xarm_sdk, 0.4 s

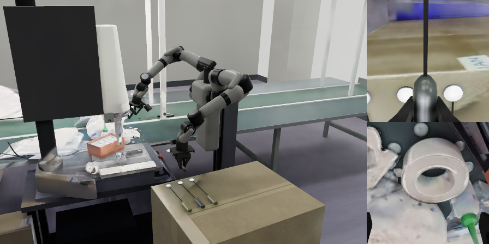R 436 -274 192, 27 -15 -95, 64 77 6, 89. L 360 425 150, 0 -1 -100, -100 -2 0, 17. Base. Camera 843 1688 867, -34 -88 -34, -93 36 0
right.set_servo_cartesian([436.1, -274.3, 192.3, 176.5, 17.4, 139.2])
right.set_gripper_position(843)
left.set_servo_cartesian([360.2, 425.3, 150.4, 180.0, -0.3, -89.1])
left.set_gripper_position(161)
base.move(0.0, 0.0, 0.0)

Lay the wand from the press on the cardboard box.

right.set_servo_cartesian([431.2, -271.6, 161.5, 177.3, 19.2, 145.0])
right.set_gripper_position(784)
left.set_servo_cartesian([337.9, 466.5, 147.4, 180.0, -0.4, -88.3])
left.set_gripper_position(0)
